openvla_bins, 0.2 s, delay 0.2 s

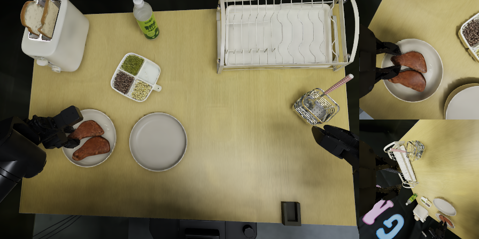R 344 23 556, -37 -54 75, -91 4 -42, 41. L -393 64 870, 9 12 99, 48 86 -15, 32. Camera 854, -9 -12 -99

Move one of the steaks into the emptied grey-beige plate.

128 128 128 128 128 128 114 127 126 119 128 128 128 0
